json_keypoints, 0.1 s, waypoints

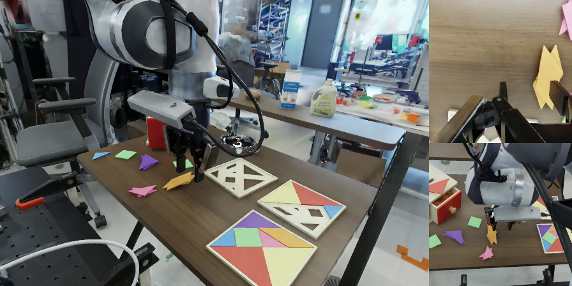R 540 10 39, -3 1 -100, -8 100 1, 53. Camera 249 -348 318, 65 64 -41, 71 -70 4
{"arm": {"points": [543.3, 8.7, 159.2, 542.7, -27.0, 38.9, 536.8, 46.1, 39.6]}}

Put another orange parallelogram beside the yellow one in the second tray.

{"arm": {"points": [537.2, 42.5, 155.7, 536.0, 6.3, 35.7, 537.3, 78.9, 35.7]}}
